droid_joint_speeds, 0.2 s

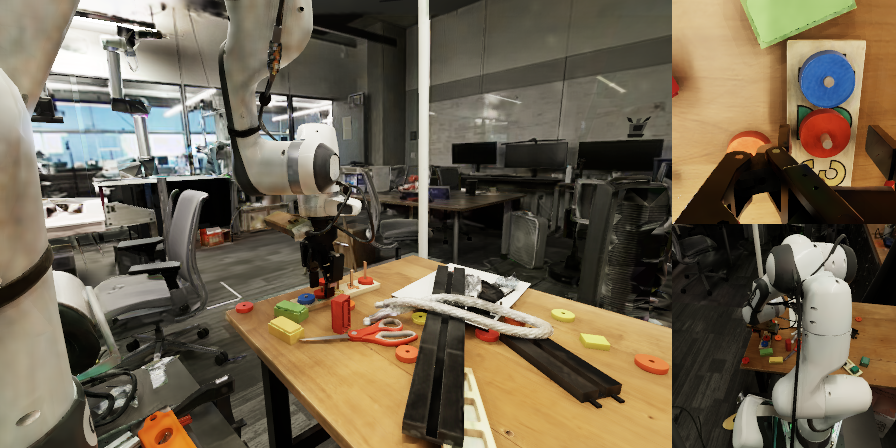R joints 8 24 19 -130 -15 152 43, 471 257 28, -2 1 -100, 7 100 1, 55. Camera 76 -304 319, 60 77 -21, 78 -62 -3

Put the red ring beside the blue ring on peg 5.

[0.01, 0.00, -0.01, 0.01, 0.01, -0.01, -0.01, 0.33]
